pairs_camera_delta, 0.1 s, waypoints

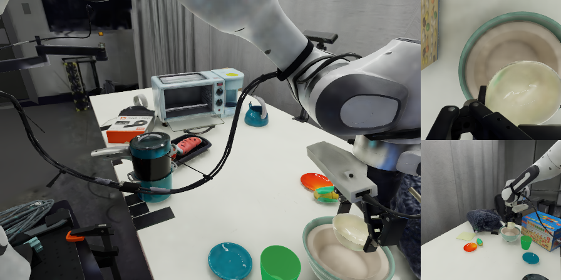R 279 178 490, 0 89 47, -12 -46 88, 82. Camera 519, 0 -88 -47

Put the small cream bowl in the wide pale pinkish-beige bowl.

position x=-2 y=+33 z=+17 rotation rx=+0.3 ry=+0.0 rz=+0.1 grip=-40
